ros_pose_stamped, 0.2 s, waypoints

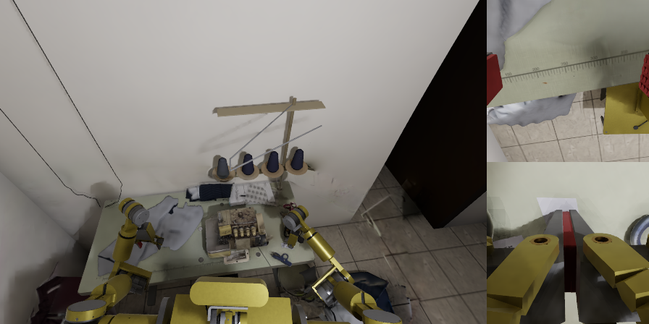R 499 -278 17, 1 0 -100, -92 40 0, 0. L 402 435 165, -2 1 -100, -3 -100 -1, 83. Camera -104 -35 1294, 70 2 -72, 3 -100 0
right_pose: {position: {x: 0.4989, y: -0.2779, z: 0.0168}, orientation: {x: -0.548, y: 0.837, z: 0.000, w: 0.003}}
right_gripper: {position: 0.0000}
left_pose: {position: {x: 0.4019, y: 0.4347, z: 0.1648}, orientation: {x: -1.000, y: 0.015, z: 0.010, w: 0.006}}
left_gripper: {position: 0.0830}

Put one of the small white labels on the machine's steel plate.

right_pose: {position: {x: 0.4977, y: -0.2793, z: 0.0250}, orientation: {x: -0.548, y: 0.837, z: 0.000, w: 0.001}}
right_gripper: {position: 0.0130}
left_pose: {position: {x: 0.4020, y: 0.4346, z: 0.1650}, orientation: {x: -1.000, y: 0.015, z: 0.010, w: 0.006}}
